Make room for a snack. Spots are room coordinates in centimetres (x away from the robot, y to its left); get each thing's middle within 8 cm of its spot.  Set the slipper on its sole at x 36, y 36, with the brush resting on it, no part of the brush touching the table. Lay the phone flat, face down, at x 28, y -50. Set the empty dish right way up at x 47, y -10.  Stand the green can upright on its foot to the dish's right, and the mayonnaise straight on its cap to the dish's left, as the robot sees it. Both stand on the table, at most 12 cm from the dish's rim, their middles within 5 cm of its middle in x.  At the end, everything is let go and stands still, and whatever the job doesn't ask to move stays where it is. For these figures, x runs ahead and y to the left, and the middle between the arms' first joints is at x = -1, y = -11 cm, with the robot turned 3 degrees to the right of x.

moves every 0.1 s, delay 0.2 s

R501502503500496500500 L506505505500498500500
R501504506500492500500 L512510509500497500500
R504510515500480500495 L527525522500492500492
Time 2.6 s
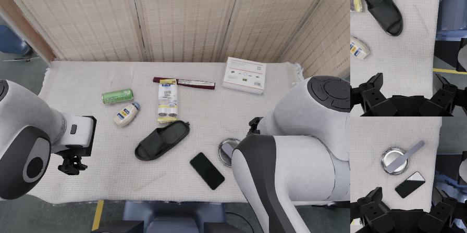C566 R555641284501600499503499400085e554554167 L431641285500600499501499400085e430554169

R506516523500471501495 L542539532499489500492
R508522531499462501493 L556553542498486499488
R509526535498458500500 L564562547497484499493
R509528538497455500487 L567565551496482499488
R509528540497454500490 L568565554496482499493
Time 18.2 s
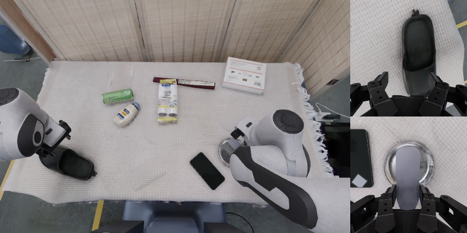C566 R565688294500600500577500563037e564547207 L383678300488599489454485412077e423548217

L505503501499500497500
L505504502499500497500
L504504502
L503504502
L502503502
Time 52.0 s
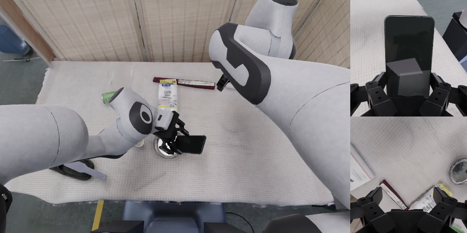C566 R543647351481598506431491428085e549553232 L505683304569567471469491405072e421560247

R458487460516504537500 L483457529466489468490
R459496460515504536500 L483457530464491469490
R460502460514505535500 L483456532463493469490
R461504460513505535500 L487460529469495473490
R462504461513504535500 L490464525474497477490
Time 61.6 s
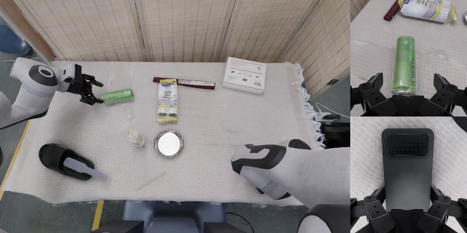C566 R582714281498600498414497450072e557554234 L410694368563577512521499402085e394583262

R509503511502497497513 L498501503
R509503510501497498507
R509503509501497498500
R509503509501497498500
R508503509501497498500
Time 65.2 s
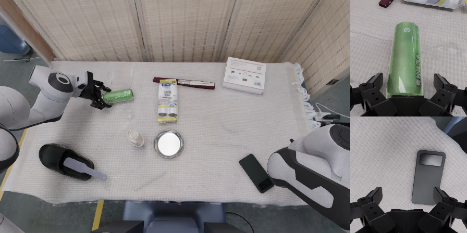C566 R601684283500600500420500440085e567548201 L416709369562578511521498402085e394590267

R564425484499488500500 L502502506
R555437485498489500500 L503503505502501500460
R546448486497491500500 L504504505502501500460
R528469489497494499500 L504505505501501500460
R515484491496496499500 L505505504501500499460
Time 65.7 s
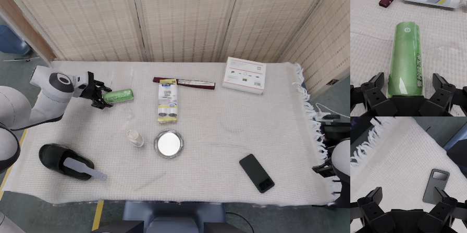C566 R624657280499600503429502430085e568550183 L416709369561578512520499402067e394590267

R506495492496498500500 L503504504501500499460
R503499492496499500500 L503503502500500499460
R503499492496499500500 L503494502500500499460
R503499493496499500500 L503486502500500499460
R503499494497499500500 L503463502
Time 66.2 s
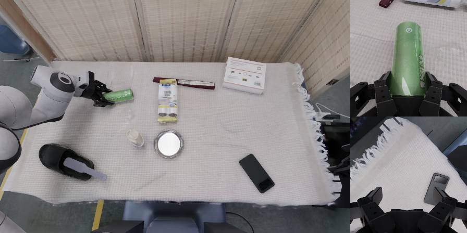C566 R626654279499600502430501428085e569550182 L417709370561578512520499402054e395589267

R503499497 L503440502
R502499499 L503429500
L503426497
L503444494
L503465491
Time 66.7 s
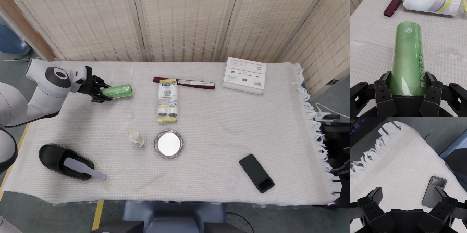C566 R627654278500600500431500428085e569550182 L417697373561578513519502402054e396586265

L504482489497499498490
L504491488497498498490
L504492488497498498490
L503491490498498498490
L501489492
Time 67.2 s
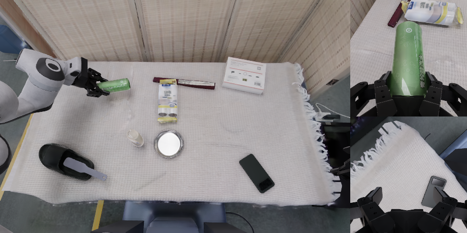C566 R627654278500600500431500428085e569550182 L417691372561578513519501402054e398581262

L501489494
L501491496
L501495498
hold
L501502500
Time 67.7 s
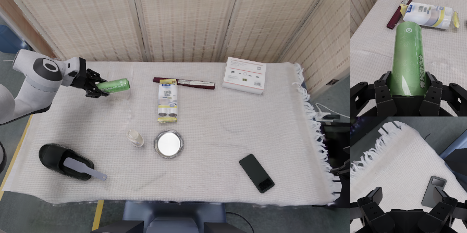C566 R627654278499600500431500428085e569550182 L417687370561578513520500402054e398579261

L501504501
L500503502
L499502503
L499502503
L499502504
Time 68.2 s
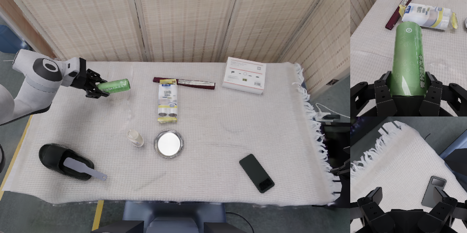C566 R627654278499600500431500428085e569550182 L418688370562578512520499402054e398578261

L499502504
L499502504
L499502504
L499502504
L499501504
L499501503
L500500502
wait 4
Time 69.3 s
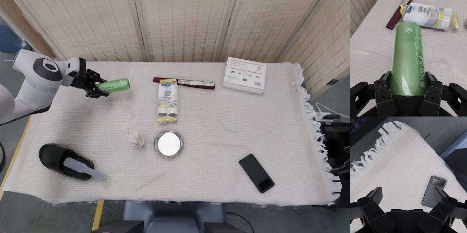C566 R627654278499600500431500428085e569550182 L417688371562578513521500402054e398578261

L506494497501501502490
L511489494502502504490
L525473485504503511490
L536459474506504517490
L549447461508506523490
L555439450508506528490
L558447441508506532490
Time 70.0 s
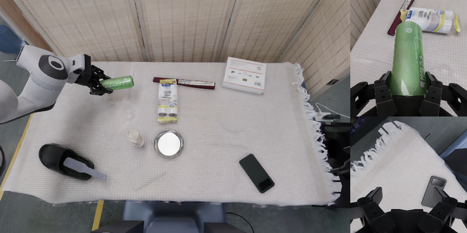C566 R627654278499600500431500428085e569550182 L430678371554583517515510402054e407570255

L558457436509506535490
L559475433509507537490
L560488432510507538490
L561496434510507538490
L562498438510508537490
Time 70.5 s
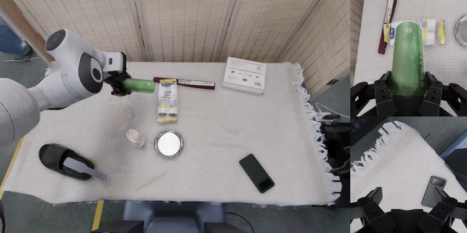C566 R627654278499600500431500428085e569550182 L455665356522595520498521402054e426555240

L562497443510508536490
L561495447510508536490
L560494450508507536490
L560493454508507537490
L562497460507507536490
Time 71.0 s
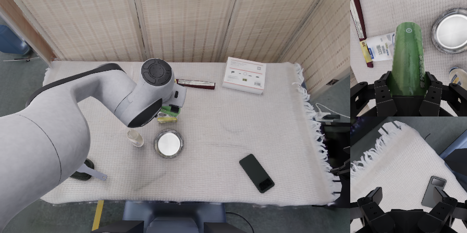C566 R627654278500600500431500428085e569550182 L485667334481594527473522406054e439552232

L565505466506506536490
L565520471504505534490
L565533476503505534490
L556544484502503529490
L548551490502502525490
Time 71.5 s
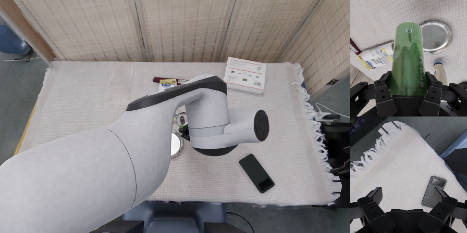C566 R627654278500600500431500428085e569550182 L513669313444575536453507412054e456562240

L530550501503500518490
L516544509504498513490
L504527514504498508490
L499511516505498506490
L497497515506499504490
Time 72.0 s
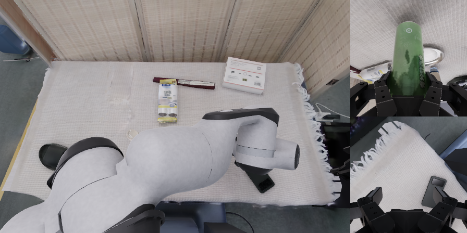C566 R627654278500600500431500428085e569550182 L525688308433566535451496413054e472578251

L497495513506500503490
L496495510505501503490
L496495509505501503490
L496495509505501503490
L496495509505501503490
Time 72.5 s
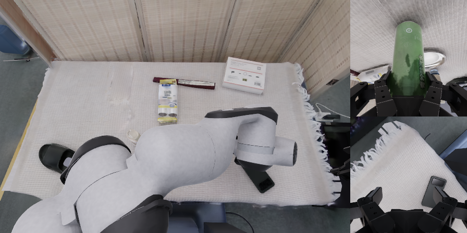C566 R627654278500600500431500428085e569550182 L525689309432565534453496412054e474581253

L497495507505501503490
L498495504504500503490
L500496501503500502531
L501498500501500501531
L501500500500500500531
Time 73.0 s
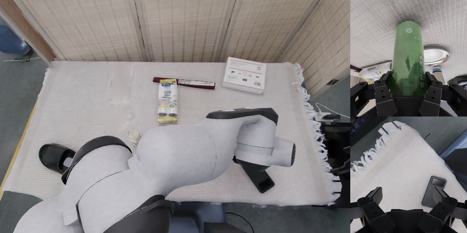C566 R627654278500600500431500428085e569550182 L524688312431562537452499412054e474582253

L500502500499500499523
L498504500499500499514
L497505499499500500506
L497505499
L498505499
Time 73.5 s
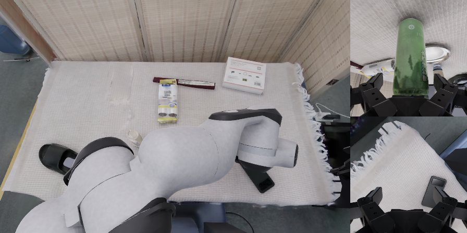C566 R627654278500600500431500428085e569550182 L524686312430561538452499412085e475582253

L498505498
L499505498
L499504498
L500503499
hold
hold
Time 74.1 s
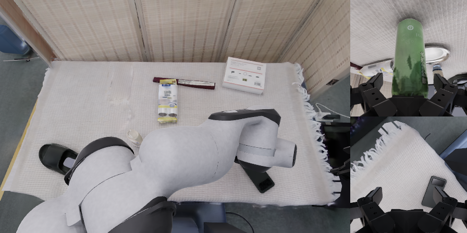C566 R627654278500600500431500428085e569550182 L524688312430561537452499412085e475582253

hold
hold
hold
hold
hold
hold
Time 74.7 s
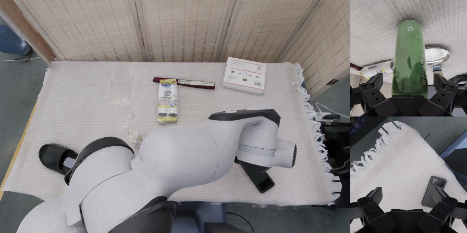C566 R627654278500600500431500428085e569550182 L524688312431561538452499412085e476582252

L502496498
L506493496
L515484490
L525476485
L535465478
L540457474
L536460476
L530466480
L517479487498498502500
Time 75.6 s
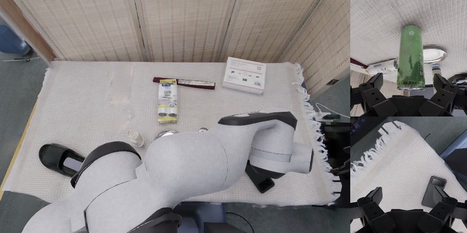C566 R627654278500600500431500428085e569550182 L535679306432562539450501413085e478582250

L507488493498497502500
L501495497497497502500
L500497498497497502500
L500498497498498502500
L500498497498498502500
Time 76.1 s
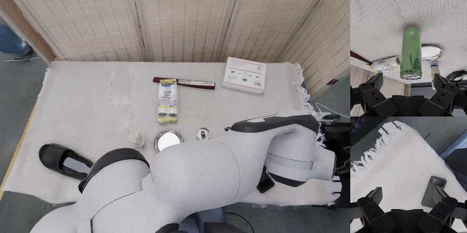C566 R627654278500600500431500428085e569550182 L539674304432562539450501413085e481582247

L501499497
L502499498
L503500498
L503500498
L502500499
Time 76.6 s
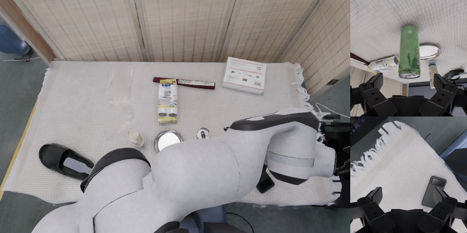C566 R627654278500600500431500428085e569550182 L539674304431562537452499412085e481583247

L500499499
hold
hold
hold
hold
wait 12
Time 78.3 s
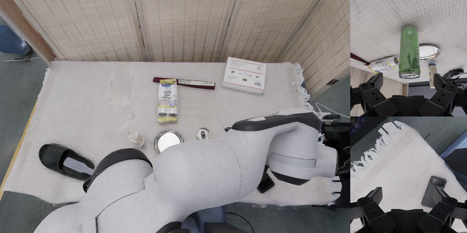C566 R627654278500600500431500428085e569550182 L539674303431562537452499412085e482583247

hold
hold
hold
hold
hold
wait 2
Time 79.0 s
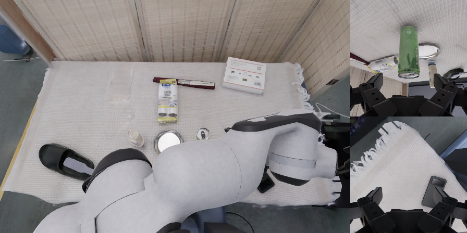C566 R627654278500600500431500428085e569550182 L539674303430561537452499412085e482583247

hold
hold
hold
hold
hold
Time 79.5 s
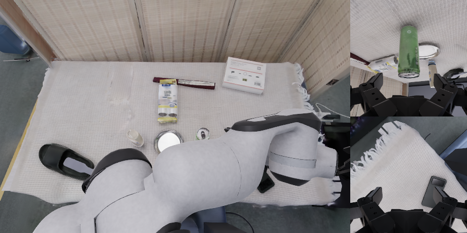C566 R627654278500600500431500428085e569550182 L539674303430561537452499412085e482583247

hold
hold
hold
hold
hold
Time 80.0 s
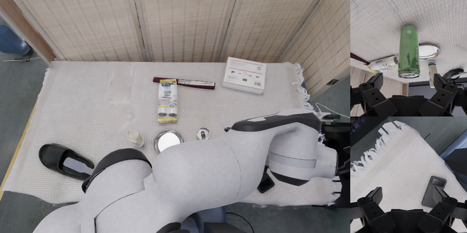C566 R627654278500600500431500428085e569550182 L539674303431561537452499412085e482583247

done
